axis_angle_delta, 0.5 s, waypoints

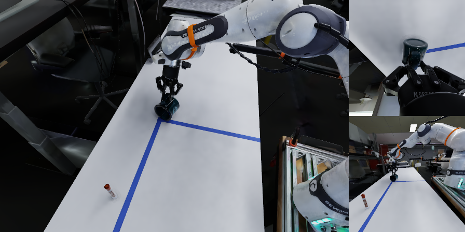R 653 -257 123, 3 36 -93, -99 12 1, 37. Camera 381 341 774, 23 -59 -77, -93 -36 0

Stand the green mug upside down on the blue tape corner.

position: 0.2 0.2 -0.2; rotation: -0.12 0.09 -0.99 2.5; gripper: 3.7
